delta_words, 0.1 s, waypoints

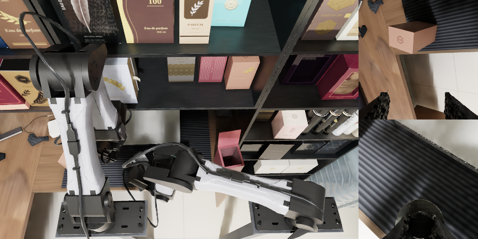R -152 1027 314, -42 71 56, 81 2 59, 21. L -269 819 313, -51 85 10, 83 52 -21, 53. Camera 1132, 0 89 47, 100 0 0

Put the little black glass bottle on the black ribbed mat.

R right 13 down 21 near 4 ccw 1 tipright 3 close 6 L right 0 cw 1
